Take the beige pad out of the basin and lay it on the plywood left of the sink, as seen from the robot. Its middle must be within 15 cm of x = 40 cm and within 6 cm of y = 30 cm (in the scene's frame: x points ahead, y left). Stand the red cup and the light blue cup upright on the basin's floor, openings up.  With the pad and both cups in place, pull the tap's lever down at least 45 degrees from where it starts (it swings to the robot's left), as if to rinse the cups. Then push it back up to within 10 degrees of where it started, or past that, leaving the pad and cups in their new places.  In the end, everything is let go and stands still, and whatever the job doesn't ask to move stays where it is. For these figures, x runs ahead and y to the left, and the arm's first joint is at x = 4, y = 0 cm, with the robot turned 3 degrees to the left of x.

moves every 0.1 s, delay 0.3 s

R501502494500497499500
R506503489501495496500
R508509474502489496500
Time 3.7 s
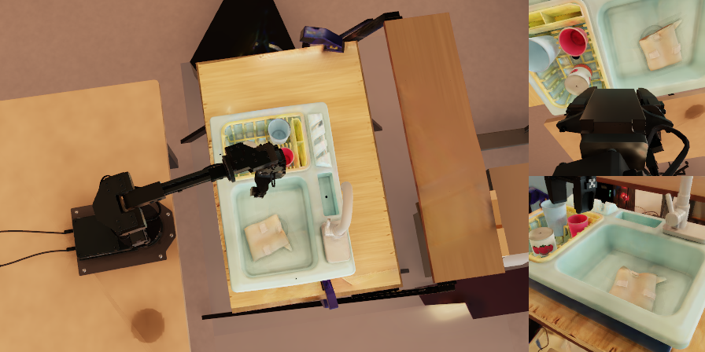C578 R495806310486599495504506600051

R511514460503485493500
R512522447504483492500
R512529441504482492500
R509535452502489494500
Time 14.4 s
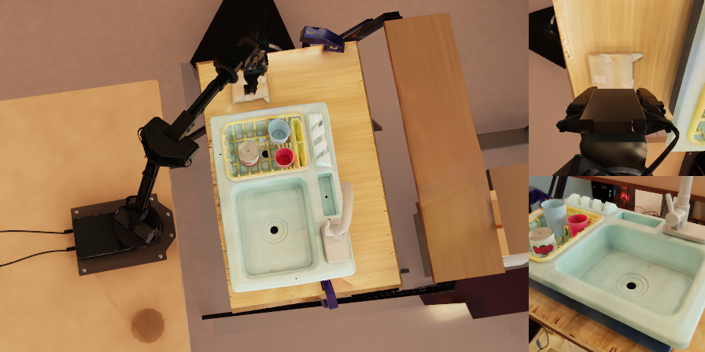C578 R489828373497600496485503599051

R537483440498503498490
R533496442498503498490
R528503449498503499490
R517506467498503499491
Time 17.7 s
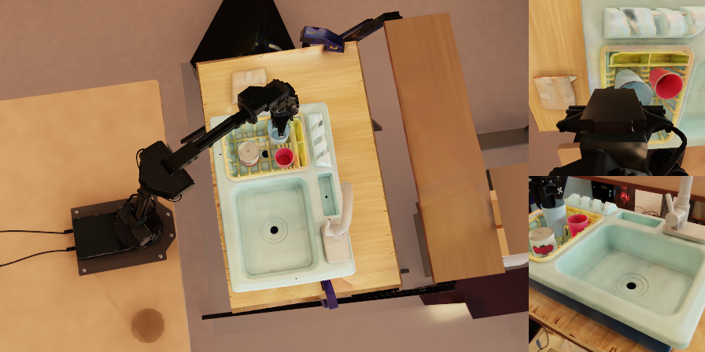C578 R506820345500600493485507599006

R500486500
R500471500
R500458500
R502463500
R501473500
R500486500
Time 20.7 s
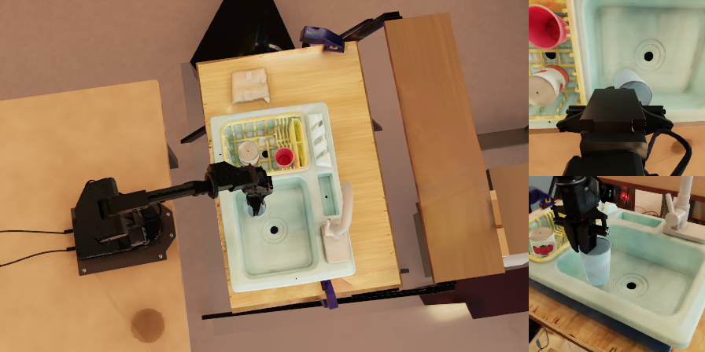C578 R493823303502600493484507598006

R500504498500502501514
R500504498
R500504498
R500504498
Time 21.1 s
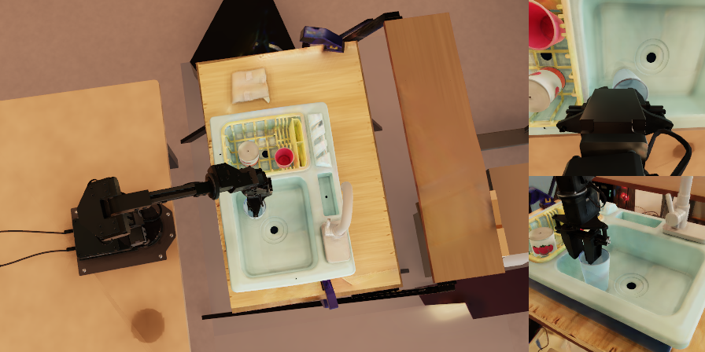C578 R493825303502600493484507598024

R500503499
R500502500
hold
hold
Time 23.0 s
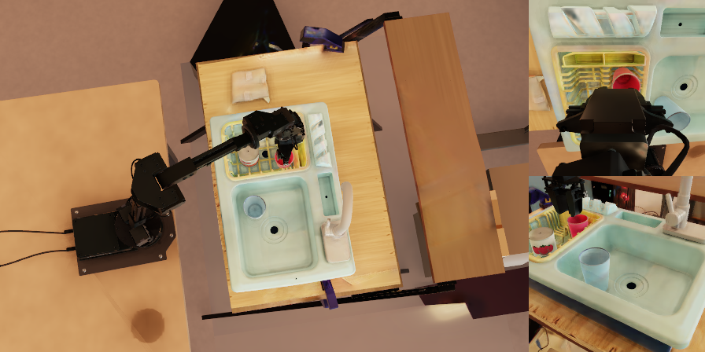C578 R508820329498599490485510598025

R501497503
R501497502
R501498502
hold
hold
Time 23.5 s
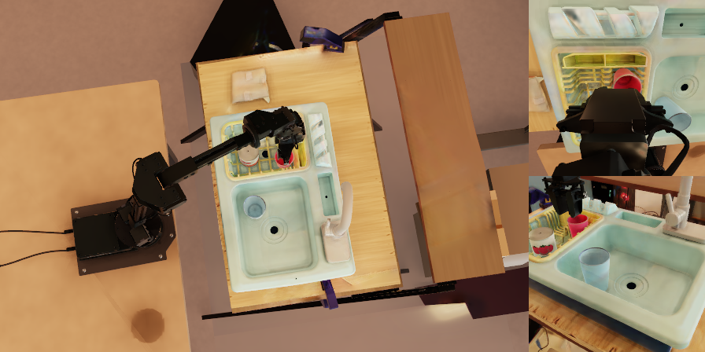C578 R508820330499599490485510598025

hold
hold
R499507499
R500514497
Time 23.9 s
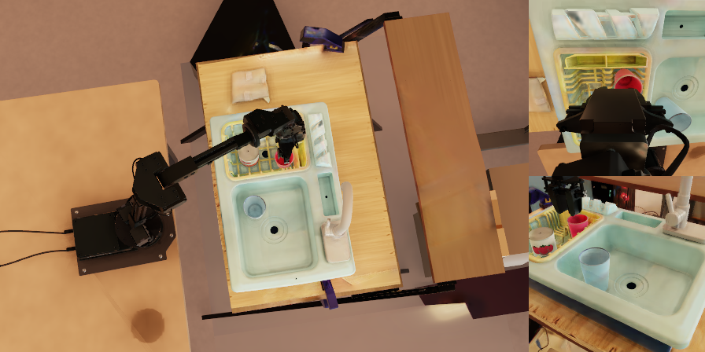C578 R509820330499600490485510598025

R500518496
R499520494
R499513495500500502494
R499506497500500501494
R499503498500501501488
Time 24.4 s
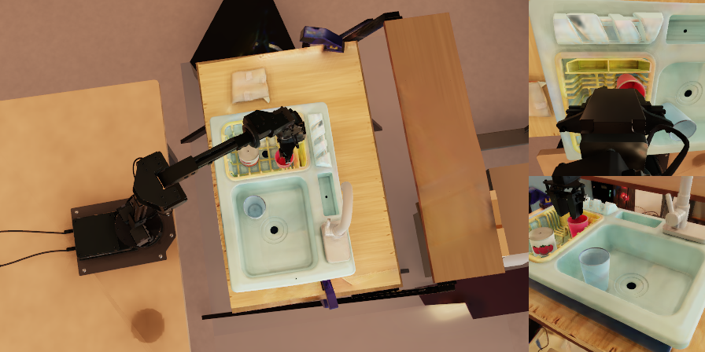C578 R510824331502600492484508598025

R500502497500501501489
R500502497500500501491
R499502497500500501494
R500501498500501500495
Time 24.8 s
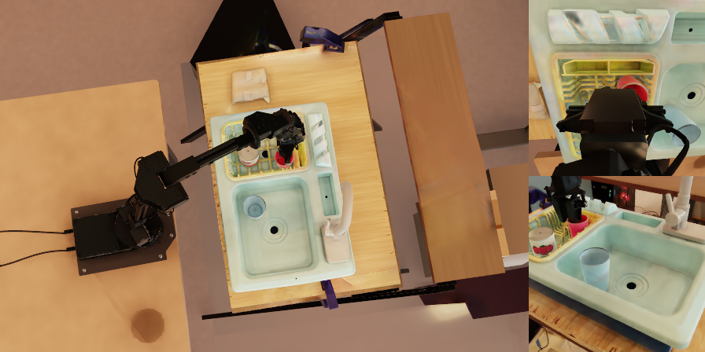C578 R509825331501600492484509598011

R499501499500500500495
R499501499500500500495
R500501499500500500504
R499494499
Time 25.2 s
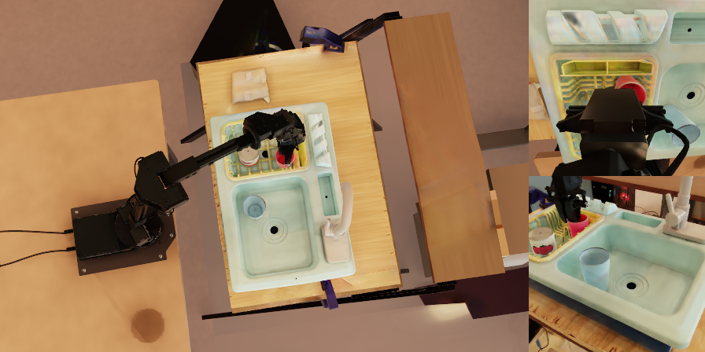C578 R510825330502600492484508598006

R499486500
R499470501
R500455502
R501459503
R501468503
R500482503
R500489502
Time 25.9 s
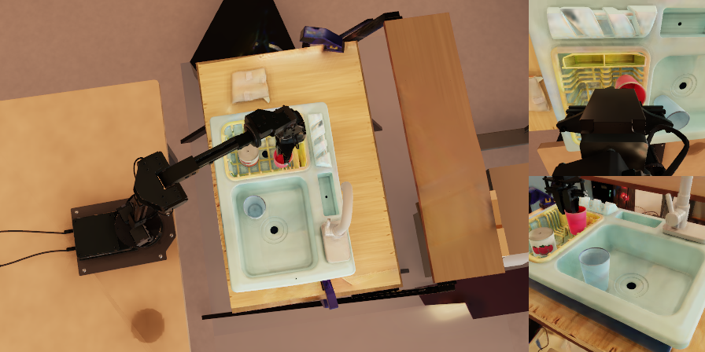C578 R509816330498599490486510598006

R500493502
R500493502
R500493502
R499493501
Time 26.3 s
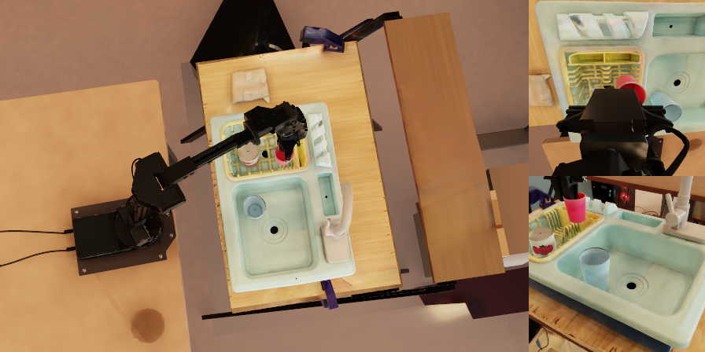C578 R509813330499599490486510599006

R500495501
R500497501
hold
hold
hold
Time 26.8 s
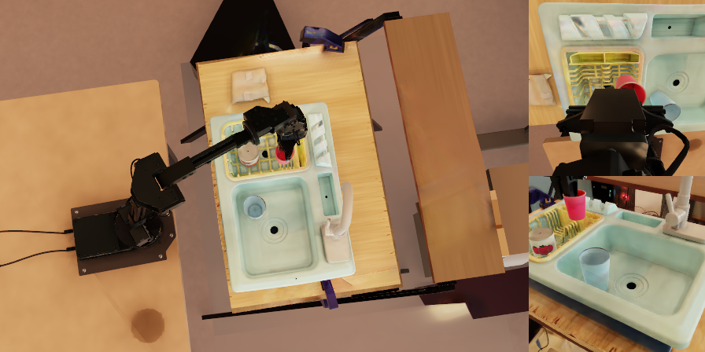C578 R509811330499600490486509599006

R501499494
R502500488
R504500470
R508500456
R510508440500503501500
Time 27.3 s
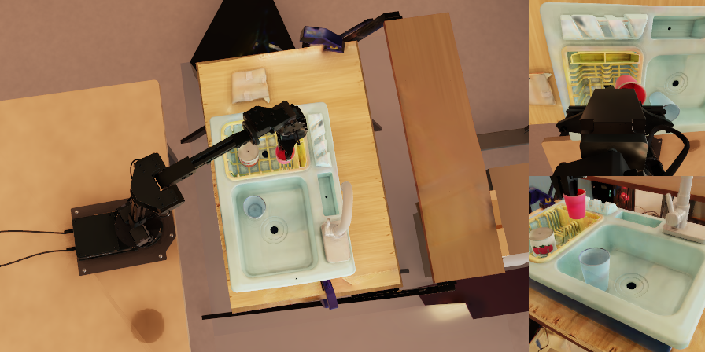C578 R509810329501600491484509598006

R512515434500504500500
R508534446499504500500
R505549463500504500500
R500547481500502502500
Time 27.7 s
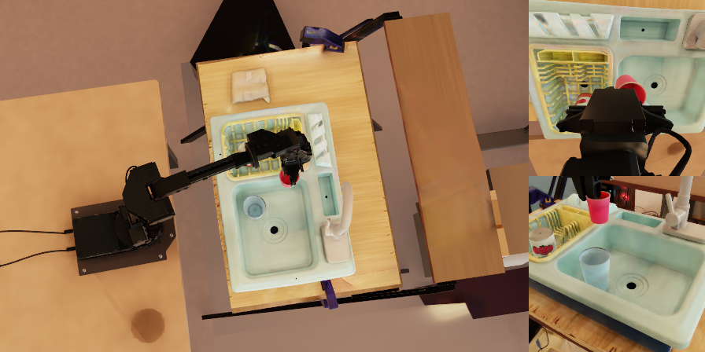C578 R513812310500600491482509598006

R498539492
R498530498
R498523498
R499515498499501502517
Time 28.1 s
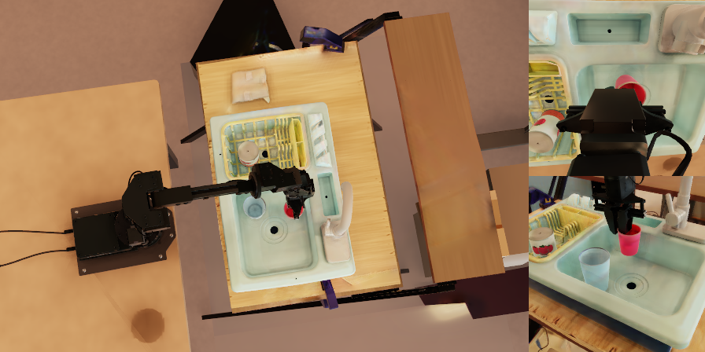C578 R514826301503600492484509598006

R499509498499501502517
R499506499500501501511
R499506498
R499506498
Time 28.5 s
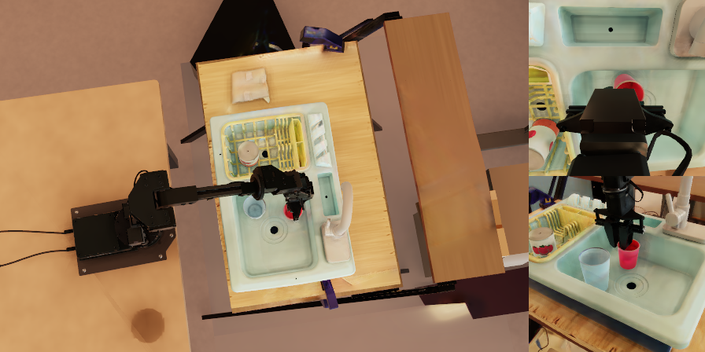C578 R514830301502600492484509598021

R499505499
R499504499
R499503499
R499502499
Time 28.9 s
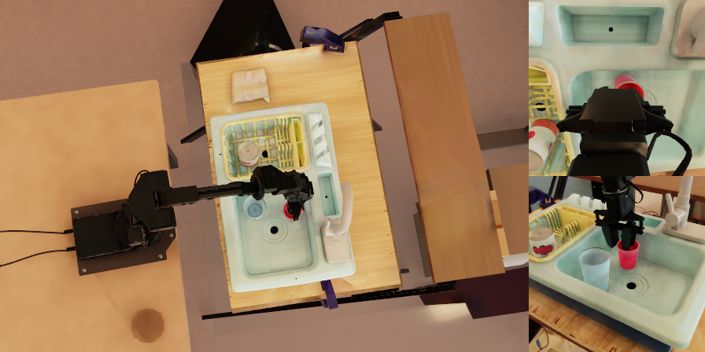C578 R514831301502600492484509598021

hold
hold
hold
R500493500
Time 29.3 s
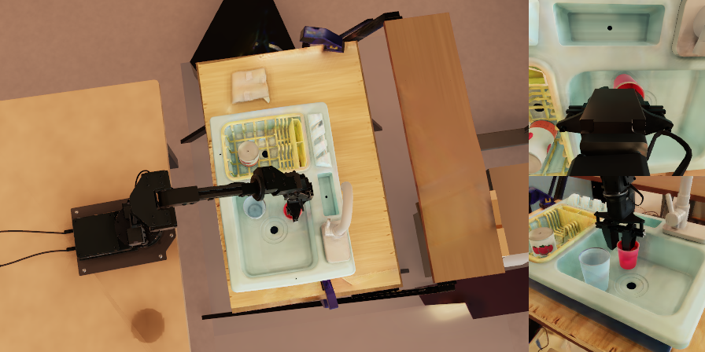C578 R514831301501600492484509598021

R501485501
R502469501497500497500
R503456500495500494500
R510456496489499484505
R514462493483498475505
R513470493481498474506
R513472495482497474500
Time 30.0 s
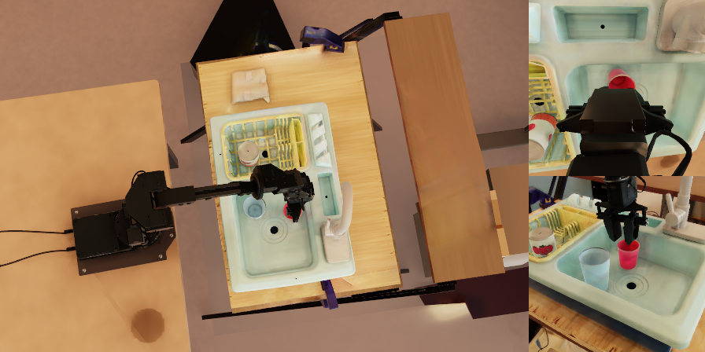C578 R515822298506598482486519597023

R516477492482497476505
R519478489482497476500
R517487490488498484500
R514496493495499493500
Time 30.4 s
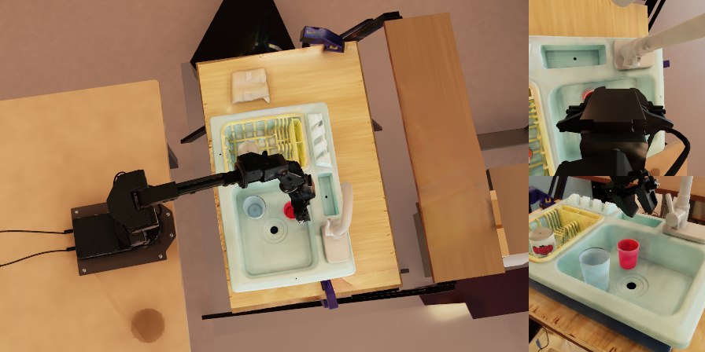C578 R523811293540580456498549587030

R508498497499500497500
R503497499
R502498500
R501498499
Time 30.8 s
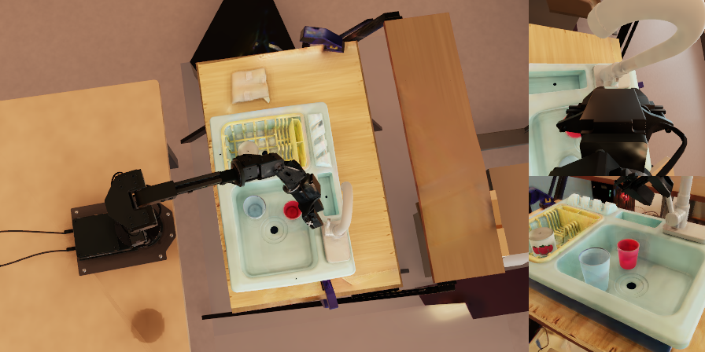C578 R528807290553568449503558581032

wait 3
R503503498
R505507495
R507514492
R509517492
R506515500499500501494
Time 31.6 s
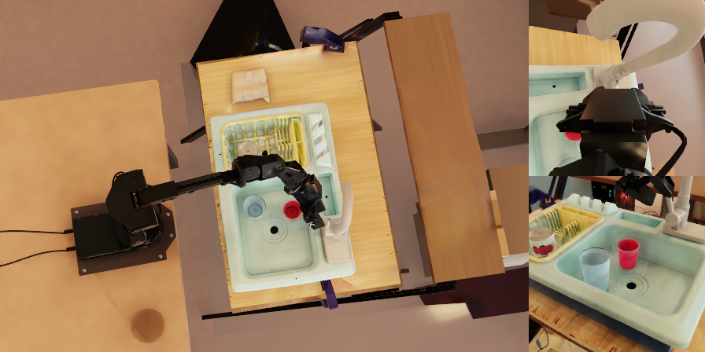C578 R529808290554568450504558582032

R503511509499500501494
R502510514500500501492
R501512514499500501495
R500513514
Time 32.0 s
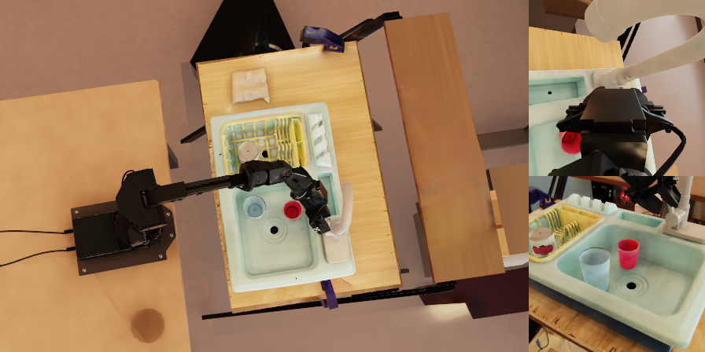C578 R532813288553567448506558581027

R499513511
R498510507
R499505505
R499502503
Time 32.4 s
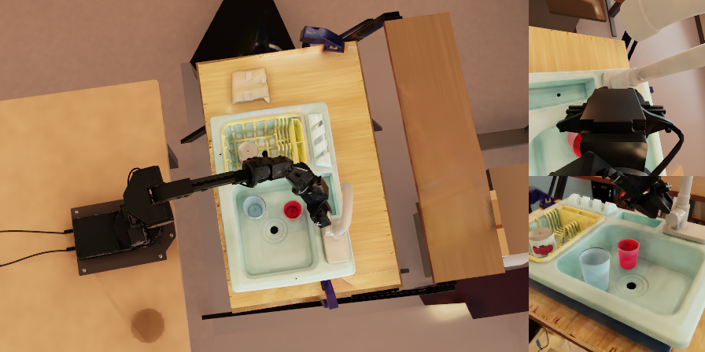C578 R532816291554567448507558581023

R499501503
R499502503
R499502503
R499501503
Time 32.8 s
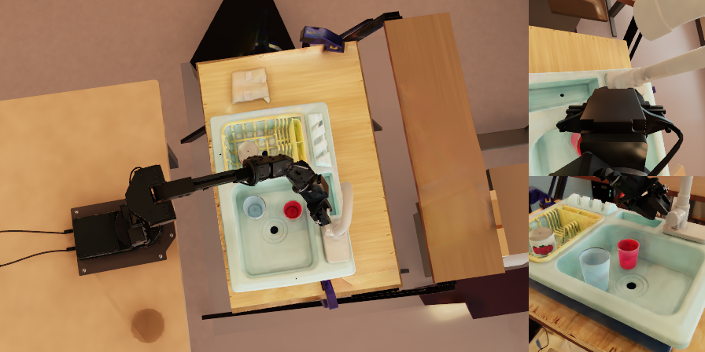C578 R533817292554567448506558581023

R500501502
hold
hold
hold
hold
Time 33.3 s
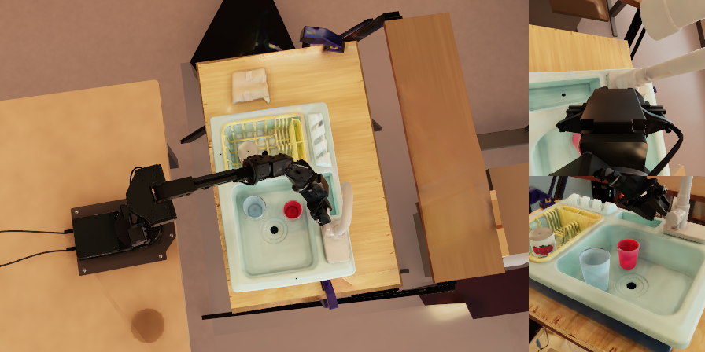C578 R533817293554567448506558581023

R500496497
R498493494
R498488491
R499484486
R498482485
R498480484
R499482482
R498485482
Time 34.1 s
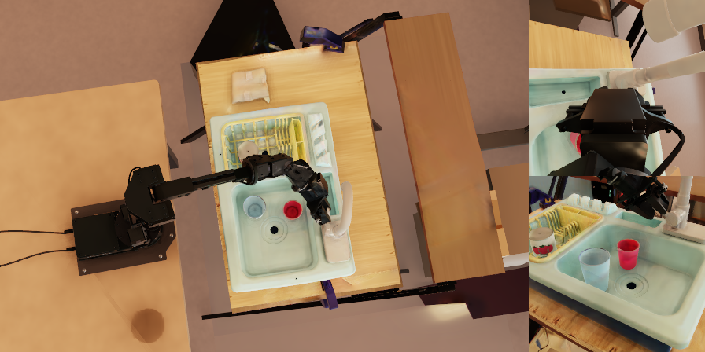C578 R532815292554568450501559581023

R499491485
R499493488
R499495492
R499495493
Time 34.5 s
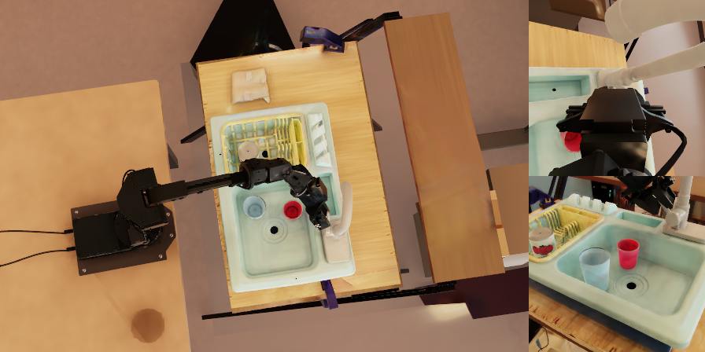C578 R531812289554568450501559581023

R499495493
R500495493
R500496495
R500498497
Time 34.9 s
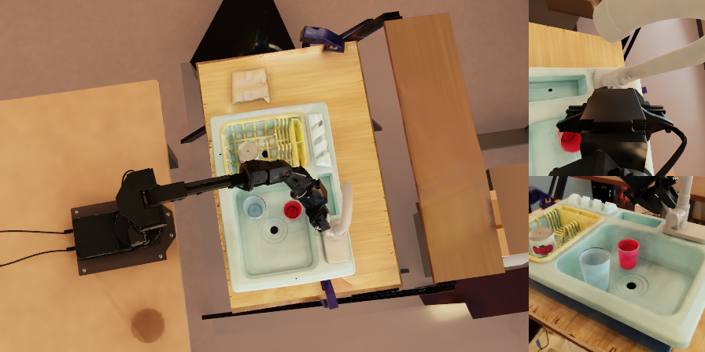C578 R531812288553568449502559581023

R500499498
hold
hold
hold
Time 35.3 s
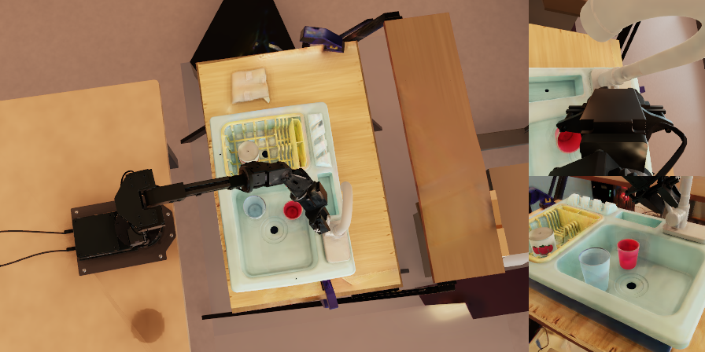C578 R531811287553568449503559581023

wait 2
R495495505
R491491509
R478483517500499500519
R468477523501499500519
R472478523501498499522
R479487519501497499512
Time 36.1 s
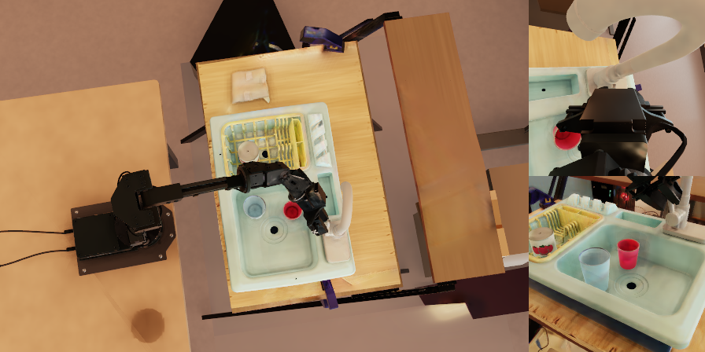C578 R528807287553567447506559581029

R489496511500498500506
R494500507
R497502504
R498503505
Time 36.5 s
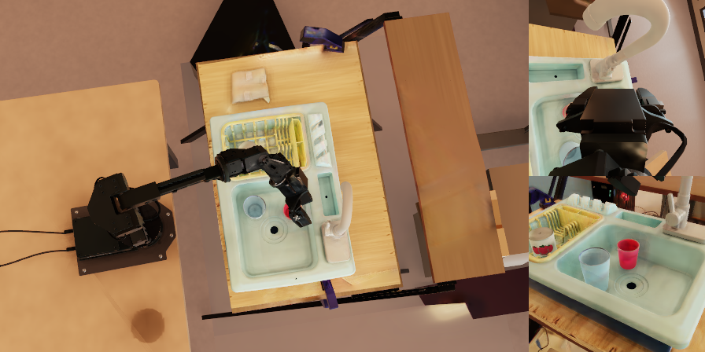C578 R520799293555566449505558581051

R498503504
R498503504
R499502503
R499502502
hold
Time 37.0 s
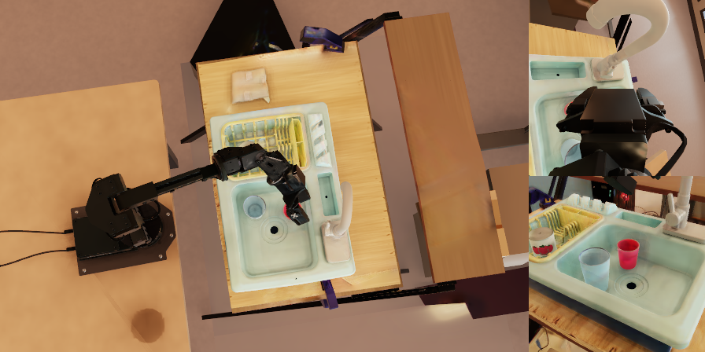C578 R520800293555566449504559581051

hold
hold
hold
hold
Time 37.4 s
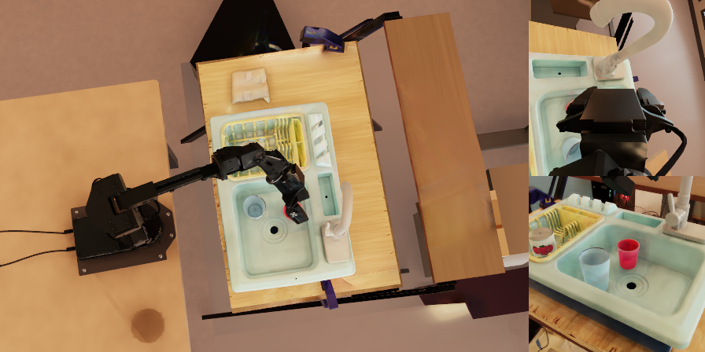C578 R520800293555566449504559581051

hold
hold
hold
hold
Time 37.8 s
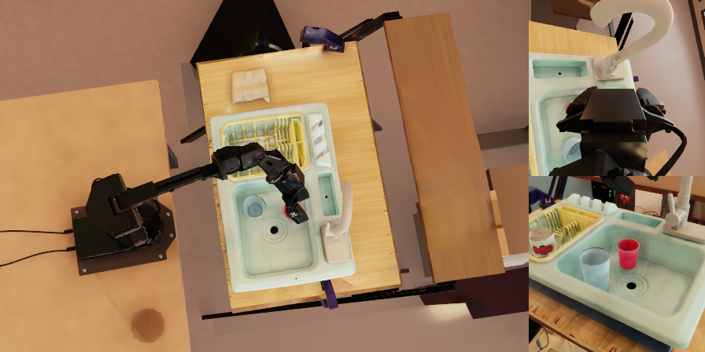C578 R520800294555566449504559581051

hold
hold
hold
hold
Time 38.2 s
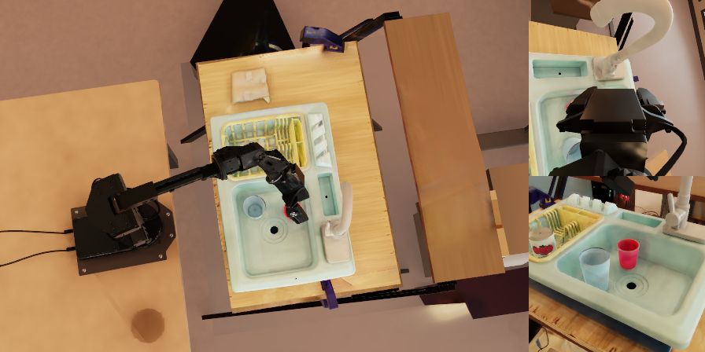C578 R520800294555566449504559581051

hold
hold
hold
hold
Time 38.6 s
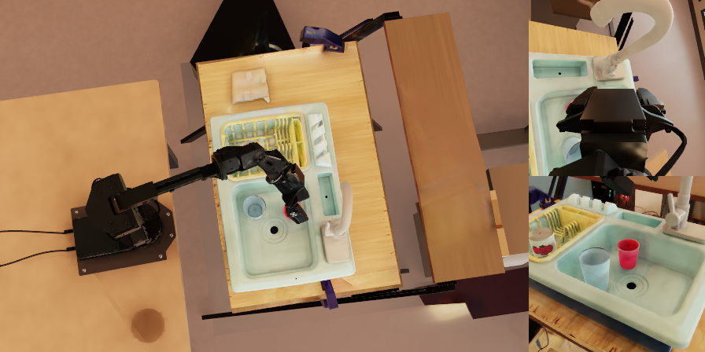C578 R520800294555566449504559581051

done
